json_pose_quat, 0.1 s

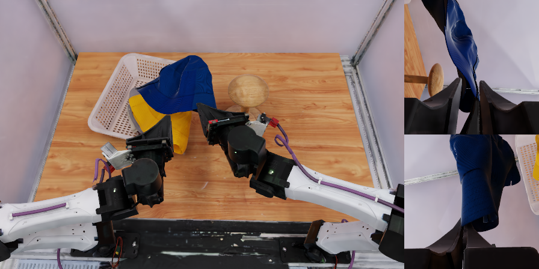R 273 18 336, 94 33 -8, -13 13 -98, 2. L 236 111 320, 99 11 -2, 2 5 100, 23. Camera -161 -6 962, 50 3 -87, 3 -100 -2
{"right": {"position": [0.273, 0.018, 0.336], "rotation": [0.583, -0.563, 0.474, -0.344], "gripper": 0.002}, "left": {"position": [0.236, 0.111, 0.320], "rotation": [0.480, 0.463, 0.544, 0.509], "gripper": 0.023}}

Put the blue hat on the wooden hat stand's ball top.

{"right": {"gripper": 0.000}, "left": {"position": [0.235, 0.107, 0.322], "rotation": [0.481, 0.445, 0.551, 0.517], "gripper": 0.024}}
